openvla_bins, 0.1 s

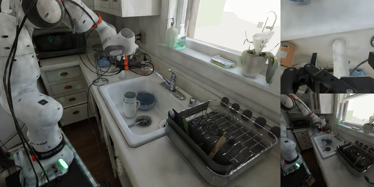R -101 -178 1079, -10 39 92, -97 16 -17, 88. Camera 589, 0 -84 -55

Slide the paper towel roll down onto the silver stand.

124 129 133 133 123 129 255
